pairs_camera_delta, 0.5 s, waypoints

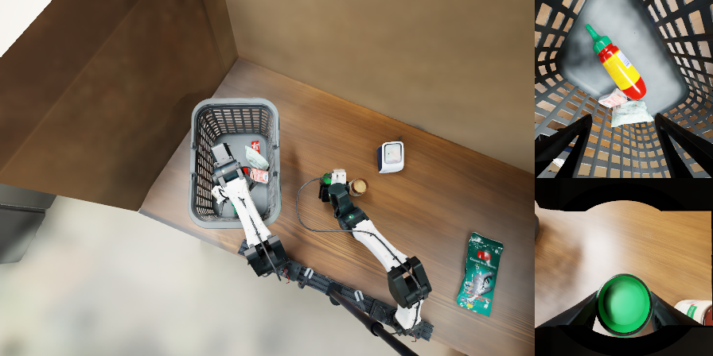R 251 13 1158, -8 -56 82, 100 -8 4, 68. L -99 3 1039, 4 6 100, -72 -69 7, 82. Camera 1199, 0 -19 -98

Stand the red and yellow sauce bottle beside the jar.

R: position x=-1 y=+12 z=+35 rotation rx=-1.2 ry=+1.5 rz=-0.2 grip=-41 | L: position x=-6 y=+19 z=+30 rotation rx=-4.1 ry=+0.1 rz=-5.3 grip=-1
